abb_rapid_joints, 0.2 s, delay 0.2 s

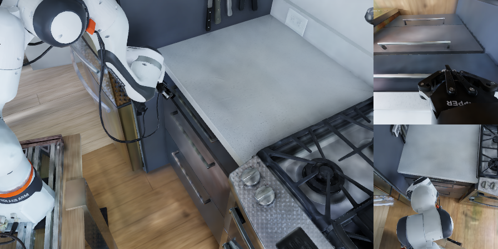R joints 33 32 0 -117 -115 169 129, 515 369 -95, 57 15 -81, -27 96 0, 0. Camera 376 -559 798, 14 64 -75, 98 -21 0
MoveAbsJ [33.4,32.0,-0.5,-116.7,-114.7,169.1,129.1], vmax, fine, tool0;
g_MoveTo 0.2;

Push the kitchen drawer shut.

MoveAbsJ [33.7,34.2,-1.3,-113.9,-110.8,170.8,124.5], vmax, fine, tool0;
g_MoveTo 0.3;
